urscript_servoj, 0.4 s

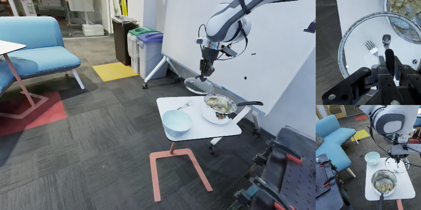R joints -32 41 5 -98 -5 139 -75, 601 -302 195, 0 0 -100, -76 64 0, 13. Camera 304 454 561, 49 -64 -60, -74 -66 10
servoj([-0.5557, 0.7146, 0.0948, -1.7063, -0.0868, 2.4194, -1.3079])
rq_move(218)

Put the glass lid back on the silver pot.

servoj([-0.6943, 0.4555, 0.1142, -2.1343, -0.0896, 2.5810, -1.5255])
rq_move(254)
